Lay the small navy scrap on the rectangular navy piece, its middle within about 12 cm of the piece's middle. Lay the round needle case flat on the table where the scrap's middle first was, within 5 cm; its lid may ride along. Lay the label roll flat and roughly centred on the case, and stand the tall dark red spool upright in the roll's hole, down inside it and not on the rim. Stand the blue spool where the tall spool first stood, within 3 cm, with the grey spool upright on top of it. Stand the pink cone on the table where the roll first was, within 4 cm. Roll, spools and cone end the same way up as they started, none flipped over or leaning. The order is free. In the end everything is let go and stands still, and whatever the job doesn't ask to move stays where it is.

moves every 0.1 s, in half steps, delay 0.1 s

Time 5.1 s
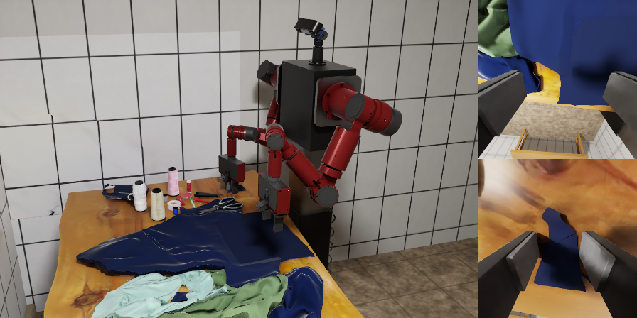C520 R494716741500600500441500581043e530666793 L529679591499600500465500594078e573657604

R500500500500500500495
R500500500500500500495
R500500500500500500495
R500482500500500500507
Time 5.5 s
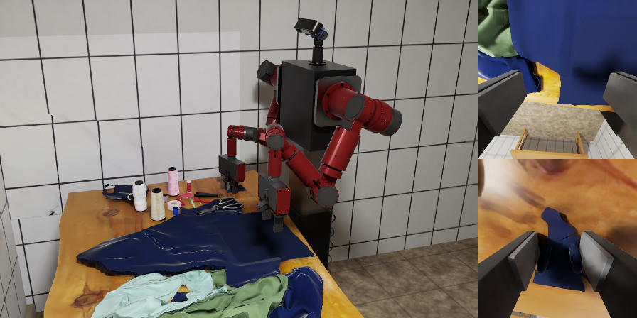C520 R494716741500600500441500581042e530666793 L529679591499600500465500594078e573657604

R500464500
R499454497
R499448497
R499470496e484494496
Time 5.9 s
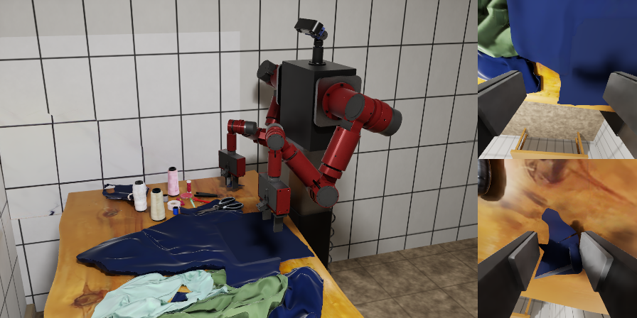C520 R494708742500600501441500581041e528665792 L529679591499600500465500594078e573657604

R499492496e489498502
hold
hold
hold
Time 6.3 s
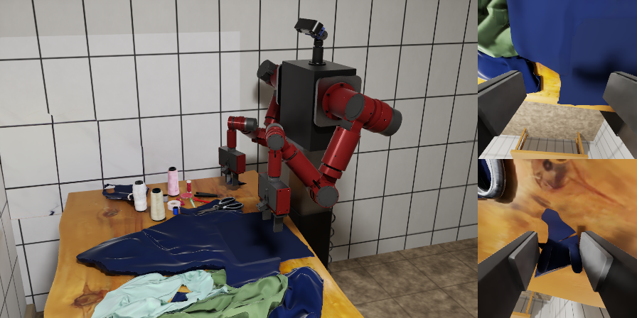C520 R494706741500600500441500581041e527664791 L529679591499600500465500594078e573657604

hold
R501478492497496501500
R504456482495494502500
R509434458487488508500
R515418442481482510500
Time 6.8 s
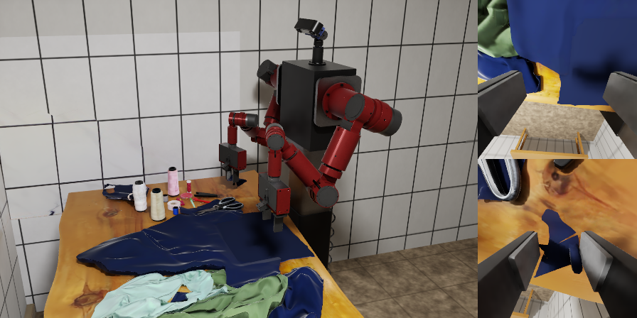C520 R494699738498600497438501579041e526663789 L529679591499600500465500594078e573657604

R524436415476476513500
R531458392473472516500e495488483
R537484388472468518500e494494498
R535500387470468519500
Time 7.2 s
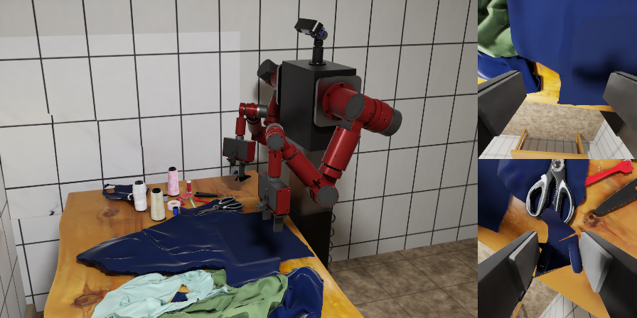C520 R500688718490597477424508565041e526660784 L529679591499600500465500594078e573657604

R538506388470468517500
R540506389470466517500
R536514390470466519500e479498510
R534524389470468517500e469494508
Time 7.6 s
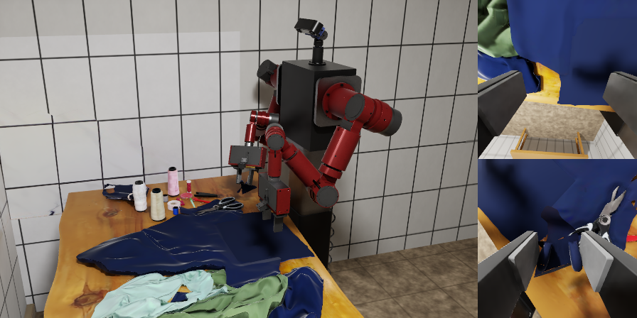C520 R508688692487586451409509541041e527661784 L529679591499600500465500594078e573657604

R523540396474470518500
R522550397477472517500
R521558401480476514500
R518562402481480510500e492468457
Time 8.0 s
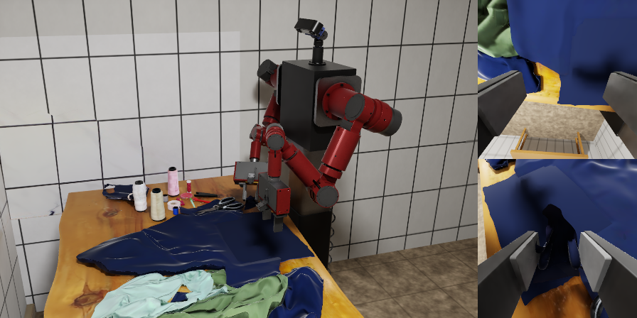C520 R514696669490572432402504518040e525658783 L529679591499600500465500594078e573657604

R514556414489488507500e498456442
R506548425498496506500
R510530444
R509516463
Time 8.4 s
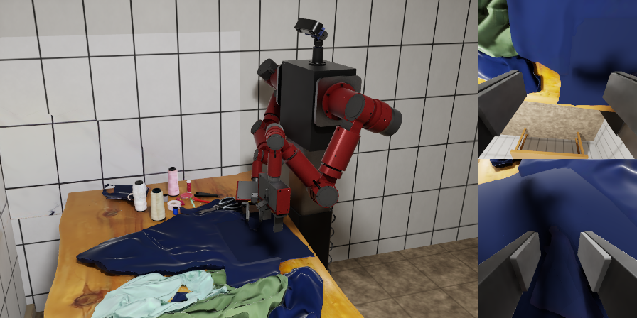C520 R516708651493567426401501511040e527651771 L529679591499600500465500594078e573657604

R507508481501500503532e507476475
R505500493501500503532e492490493
R496500501499498502517
hold
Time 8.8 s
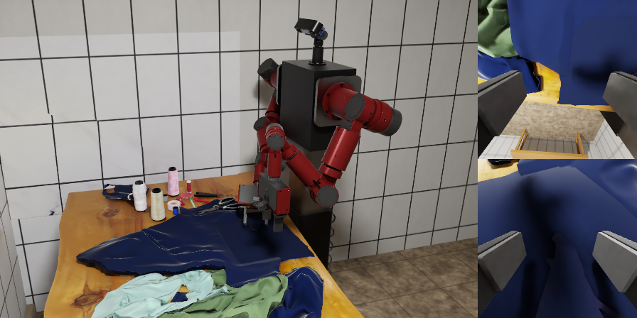C520 R518709648492567426401500511072e530646766 L529679591499600500465500594078e573657604

hold
hold
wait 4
R496476505
R494450511
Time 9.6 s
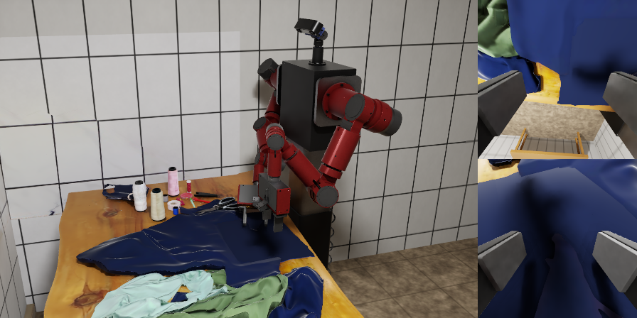C520 R517708648492567426401500510072e528647767 L529679591499600500465500594078e573657604

R464454546503508499500
R438466582503516497500e419532577
R425480602503520497493e429536589
R419492611507522498493
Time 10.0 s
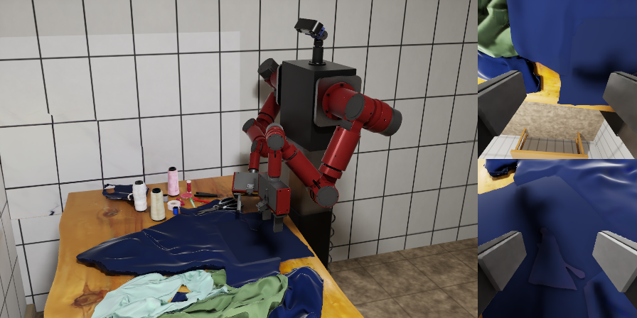C520 R509700660488568428402501518070e516652779 L529679591499600500465500594078e573657604

R421498612508526496492
R422496610508528496493
R424496611508530495492
R424494611508532495494e501526566
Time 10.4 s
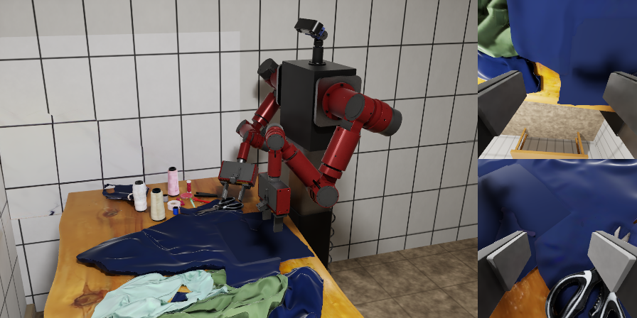C520 R492698684476573436407502537060e509658796 L529679591499600500465500594078e573657604

R424494611508532496492e505524562
R428496610506530494493
R426496611506530494493
R424494611508530496494
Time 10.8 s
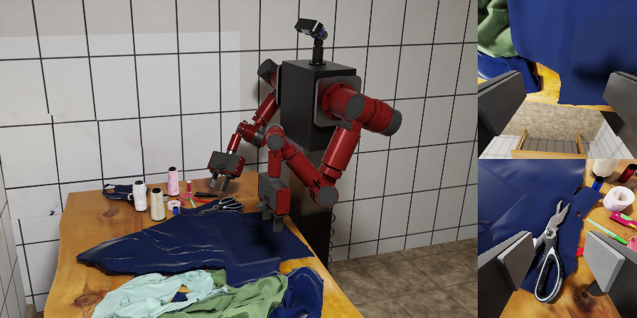C520 R476697707465578448418502558050e508661809 L529679591499600500465500594078e573657604

R424494609508526496493
R426494609506524496494e500504553
R432494601505520498500e503504550
R440496589505516498500
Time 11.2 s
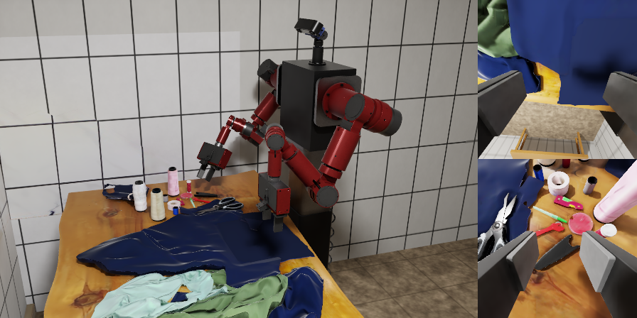C520 R460695730458581459431501572043e507662820 L529679591499600500465500594078e573657604

R455496566503510499500
R469496544
R486500521
R495502507
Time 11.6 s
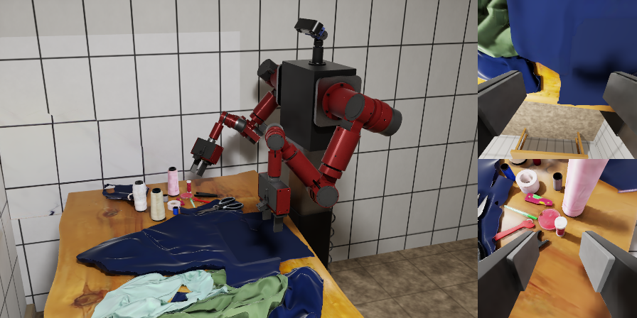C520 R452694742457582463435500576043e506661827 L529679591499600500465500594078e573657604

hold
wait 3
R491514490
R481526482502502501500
R475534476
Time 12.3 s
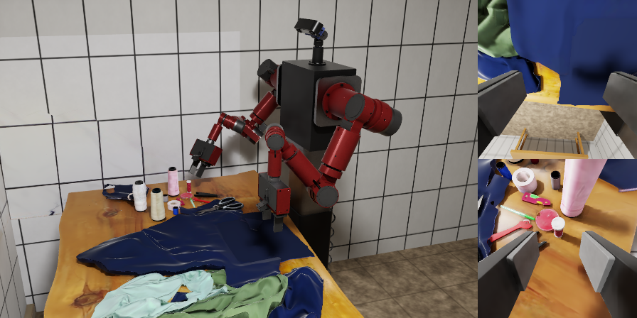C520 R450697742456582463436500576043e505661827 L529679591499600500465500594078e573657604

R472538473
R476530478
R484520486
R489514490
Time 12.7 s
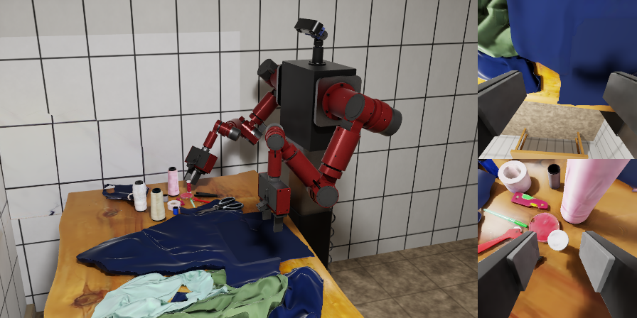C520 R445704737456582464436500577043e504660823 L529679591499600500465500594078e573657604

R492510493
R497504497500500500471
R501500498500500500471
R501498498500500500486
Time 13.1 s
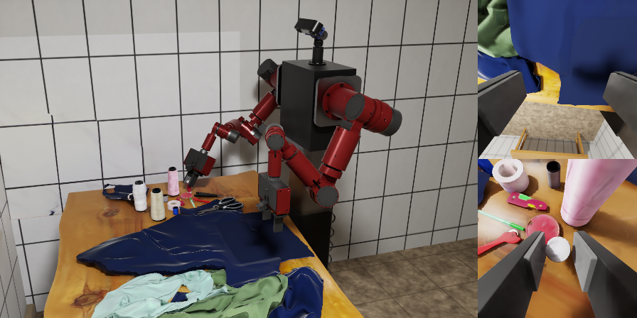C520 R444705736456582464436500577023e504660821 L529679591499600500465500594078e573657604

R500500500500500500495
R500500500498500499495
R500500500498500499495
R500484500500500500505
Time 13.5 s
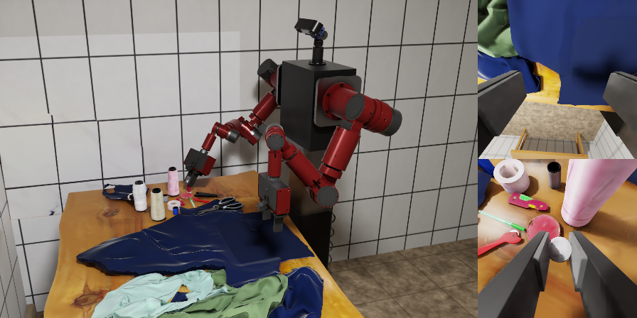C520 R444705736456582463436500577019e504660821 L529679591499600500465500594078e573657604

R500468500
R499452497
R499444497
R497466497
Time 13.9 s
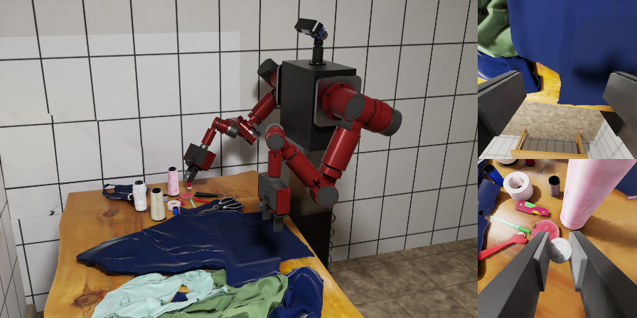C520 R444698736456582464436500577018e502659821 L529679591499600500465500594078e573657604

R499490497
hold
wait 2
R514500516
R530502530
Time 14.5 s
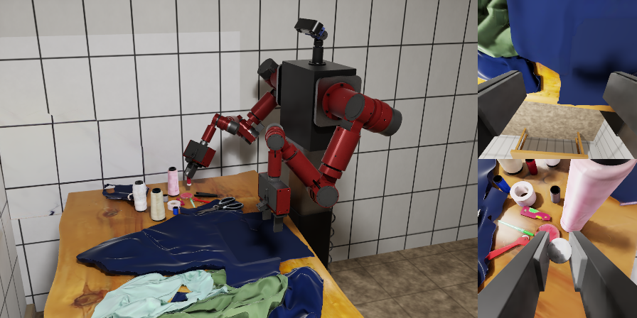C520 R445695736456582463436500577018e502658822 L529679591499600500465500594078e573657604

R549508552
R563512567
R558524564
R549534552
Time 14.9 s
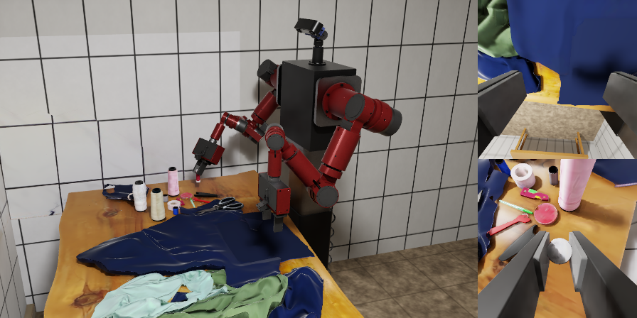C520 R455696747456582463436500577018e509662832 L529679591499600500465500594078e573657604

R530536530
R512534513
R502524505e520508503
R501516503e515508499
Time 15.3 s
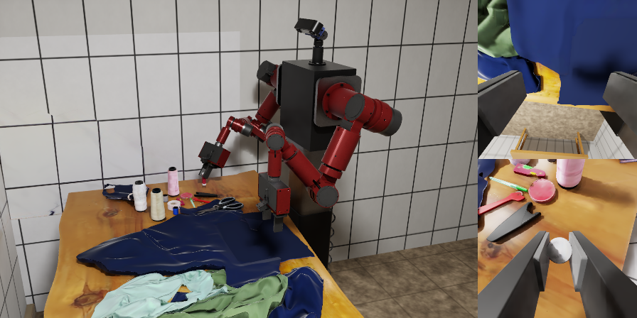C520 R460703752456582463436500577018e515664839 L529679591499600500465500594078e573657604

R503510499
R500508500
R500504500500500500524
R502502501500500500524
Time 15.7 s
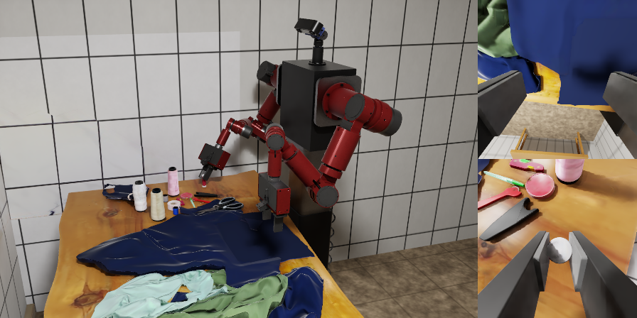C520 R460705753456582463436500577025e517665838 L529679591499600500465500594078e573657604

R500500500500500500510
hold
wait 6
R500480500
R501458498
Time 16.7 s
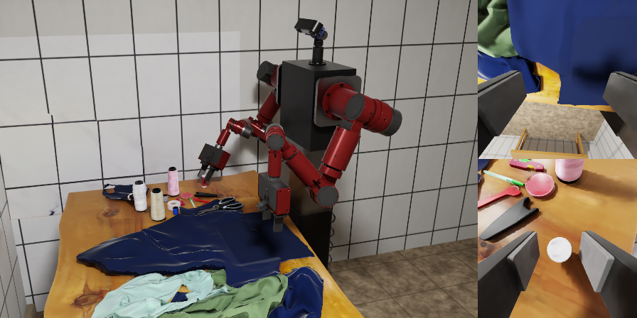C520 R460704753456582464436500577042e516665837 L529679591499600500465500594078e573657604

R492440476499516504504
R487432455498534506500
R487452431495542507512
R482476421495546507510
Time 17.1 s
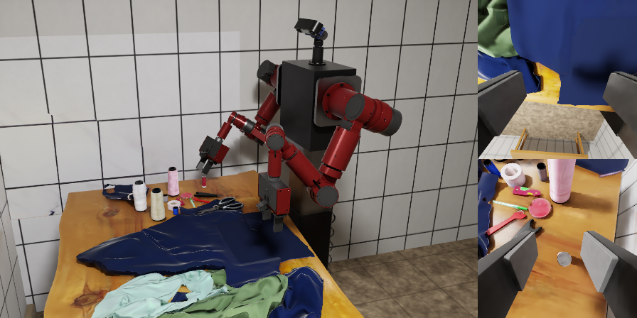C520 R458693748448581473452498588050e513665825 L529679591499600500465500594078e573657604

R484502422496546505512
R485516424495546507510e522486380
R490536441498540506509e528486400
R495552449499536504506
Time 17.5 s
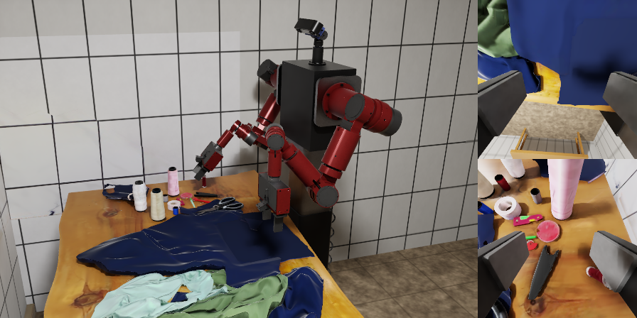C520 R453695733437578491486500599068e515663801 L529679591499600500465500594078e573657604

R495544466499522502500
R497528478502508501500
R499514491
R501502496
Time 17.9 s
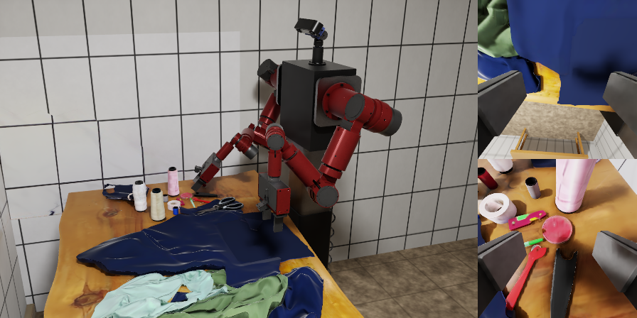C520 R452703727436577500500500600071e518660790 L529679591499600500465500594078e573657604

hold
hold
R479516499
R458534498
R454536503
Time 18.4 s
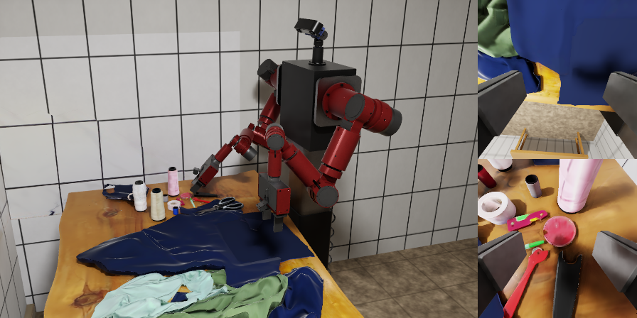C520 R449706726436577500500500600071e517660790 L529679591499600500465500594078e573657604

R459532502
R470522502
R480512501
R489508500
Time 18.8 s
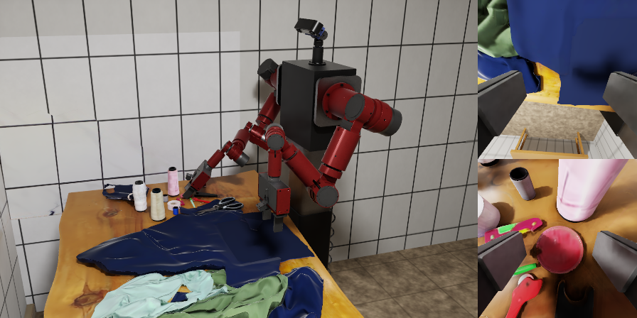C520 R442712727436577500500500600071e514658788 L529679591499600500465500594078e573657604

R494504500
R497502501497500501478
R500500500497500501478
R499502502500500500492
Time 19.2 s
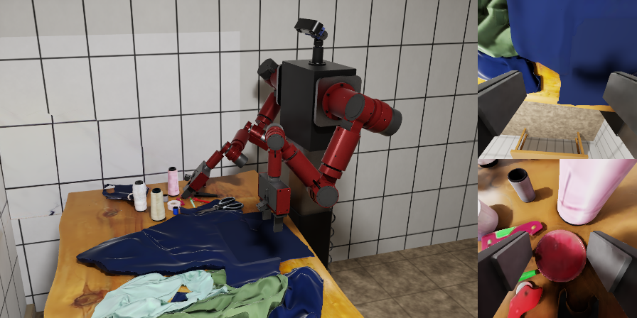C520 R441713726435576500500501600056e514657788 L529679591499600500465500594078e573657604

R499502502501500498495
hold
hold
R502484501502500501506
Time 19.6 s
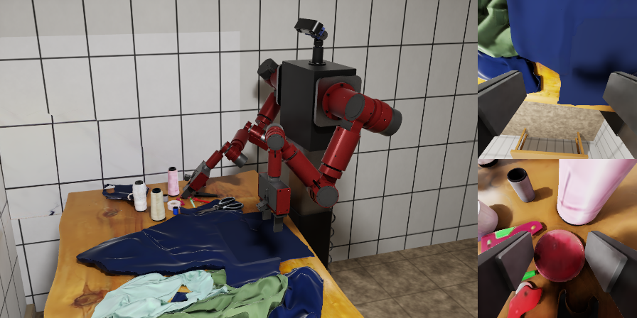C520 R441713726436577499500501600054e514657789 L529679591499600500465500594078e573657604

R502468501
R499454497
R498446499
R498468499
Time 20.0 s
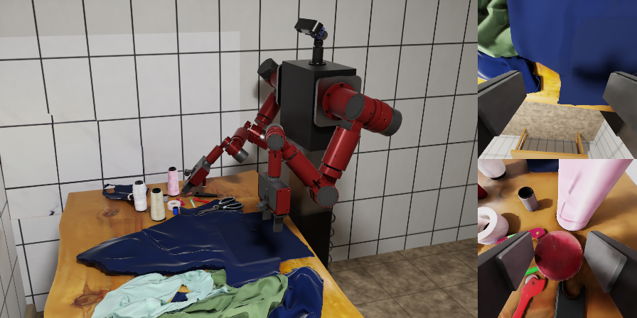C520 R441705727436577501500500600052e513657788 L529679591499600500465500594078e573657604

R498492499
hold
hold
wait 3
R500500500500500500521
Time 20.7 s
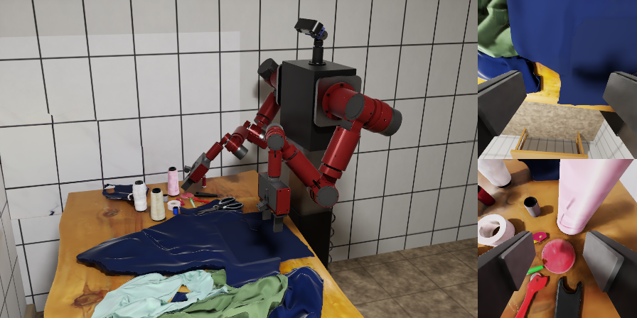C520 R441703727436577500500500600051e512656789 L529679591499600500465500594078e573657604

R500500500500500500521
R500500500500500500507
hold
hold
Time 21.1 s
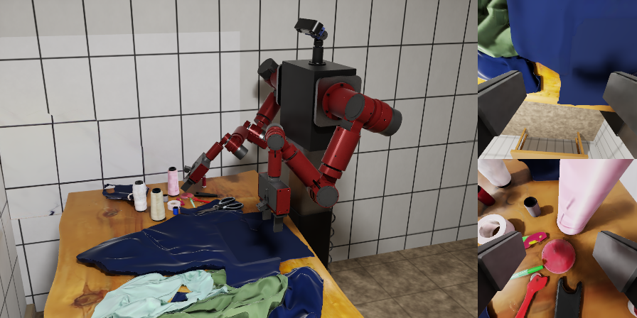C520 R441703727436577500500500600072e512657789 L529679591499600500465500594078e573657604

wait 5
R500522500
R501544498
R502544501
R502536501
R502524501
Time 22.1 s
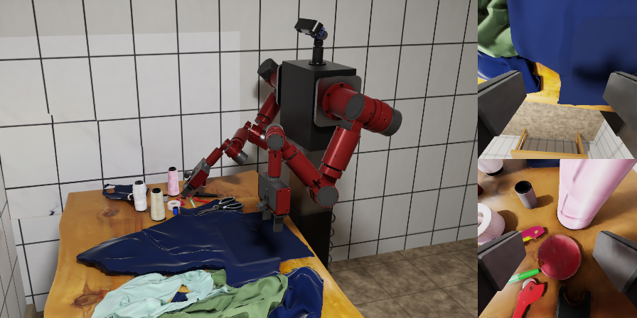C520 R441710726436576500500500600072e513657788 L529679591499600500465500594078e573657604

R502516501
R502510501
R502506501
hold
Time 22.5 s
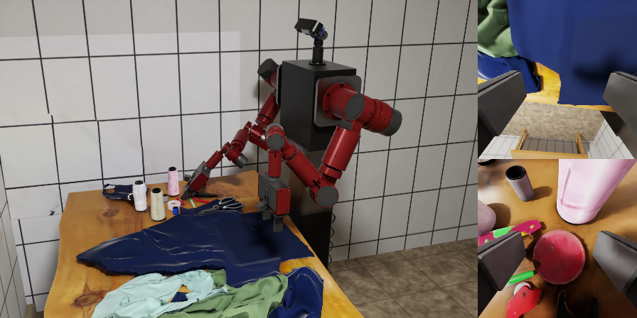C520 R441713727436576500500500600072e514657788 L529679591499600500465500594078e573657604

hold
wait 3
R501502498
hold
hold
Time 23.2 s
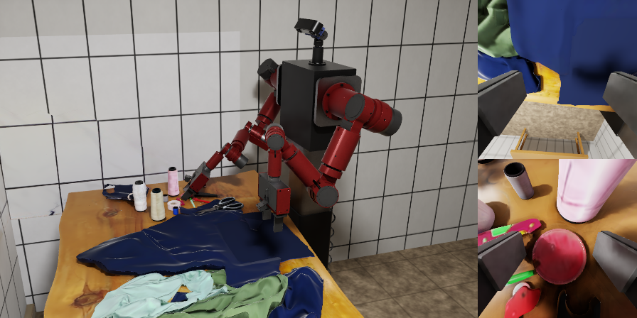C520 R441714726436577500500500600072e514657788 L529679591499600500465500594078e573657604

R500502500
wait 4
R502498501
hold
hold
hold
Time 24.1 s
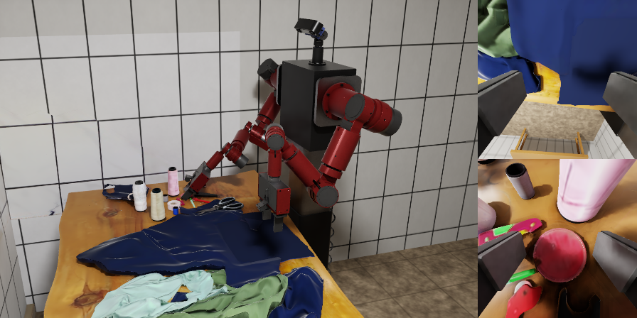C520 R441713726436577500500500600072e514657788 L529679591499600500465500594078e573657604

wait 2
R497500501
R497500501500500500477
R500500500500500500477
R500500500500500500492
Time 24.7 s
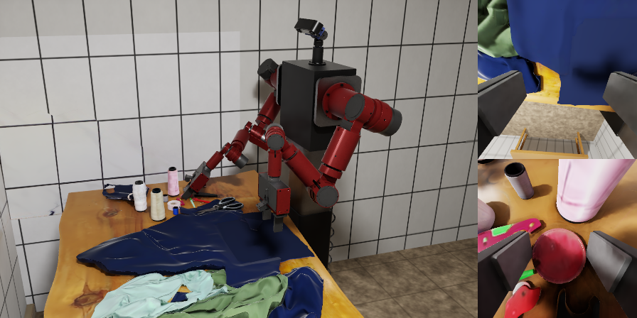C520 R441714727436577500500500600056e514657788 L529679591499600500465500594078e573657604

R500500500500500500495
R500500500500500500495
R500500500500500500495
R500500500500500500505
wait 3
R500484500
R500468500
R499454497
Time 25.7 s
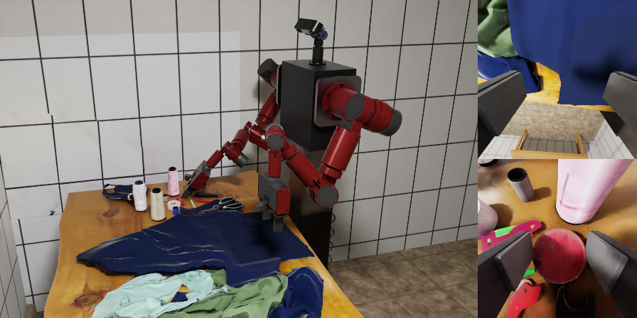C520 R441711727436577500500500600054e514657788 L529679591499600500465500594078e573657604

R498446499
R498468499
R499492497
hold
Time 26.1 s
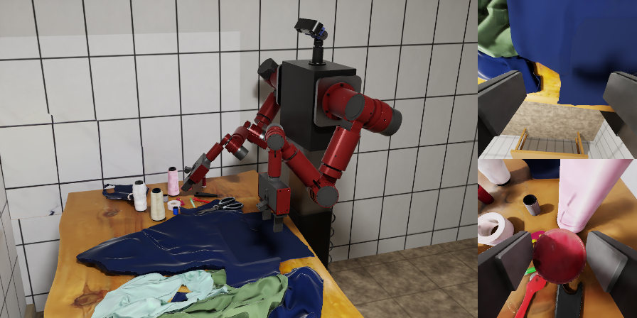C520 R441704727436577500500500600054e513657789 L529679591499600500465500594078e573657604

hold
R523500508500490500500
R548500515500482500500
R575506527501466498500
R592506533501452498500
